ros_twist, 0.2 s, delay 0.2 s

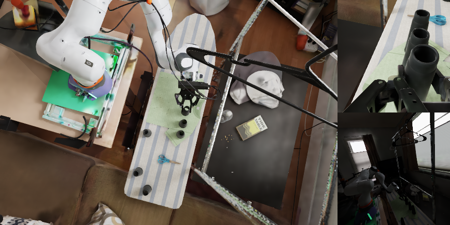R 465 19 222, 22 -84 -50, -97 -26 1, 36. Camera 435 -202 1425, -5 15 -99, 95 30 0

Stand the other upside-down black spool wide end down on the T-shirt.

twist: {linear: {x: 0.000, y: 0.000, z: -0.004}, angular: {x: 0.00, y: 0.00, z: 0.00}}
gripper: {position: 0.000}
